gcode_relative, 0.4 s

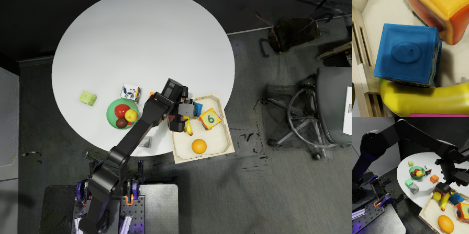R 453 -352 126, 16 -55 -82, -96 10 -25, 79. Camera 262 -305 870, 21 0 -98, 0 -100 0

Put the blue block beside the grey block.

G91 G1 X4.4 Y-8.0 Z-8.8 A0.1 B-0.3 C0.5 S80.5
